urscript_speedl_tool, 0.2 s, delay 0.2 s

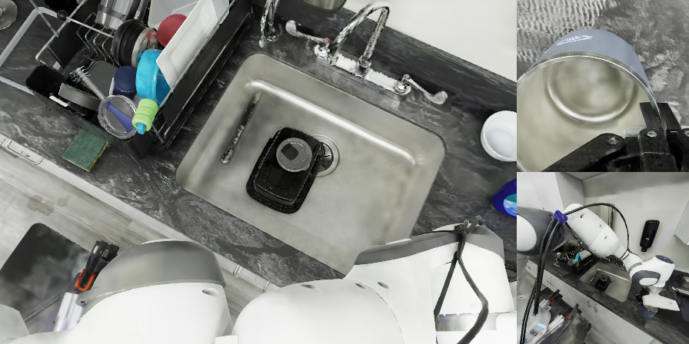R 353 846 -17, -1 100 -2, -99 -1 15, 5. Camera 943, 0 95 30, 100 0 0

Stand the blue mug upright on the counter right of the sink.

speedl(in_tool([0.000, 0.000, 0.000, 0.00, 0.00, 0.00]), a=5)
rq_move(254)
